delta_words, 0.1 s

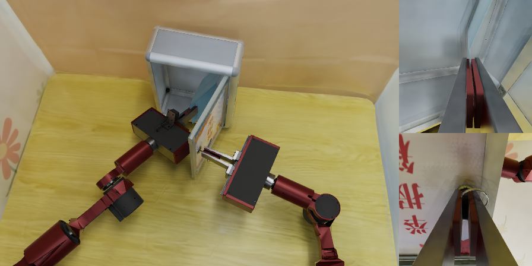R 20 777 335, -90 -1 44, -44 4 -90, 5. L -18 837 484, 67 16 72, 74 -20 -64, 1. Camera 919, 0 89 45, 100 0 0

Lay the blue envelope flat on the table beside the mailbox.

R right 0 tipaway 0 close 5 L left 9 up 1 near 10 tipaway 0 close 1
